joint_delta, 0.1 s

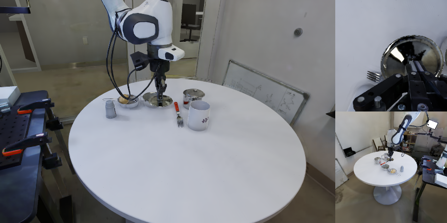R joints 2 36 0 -116 -3 154 15, 602 28 98, 3 0 -100, 18 98 0, 2. Camera 328 -597 455, 38 76 -53, 91 -42 4

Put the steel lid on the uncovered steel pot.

R521502504519505465526498
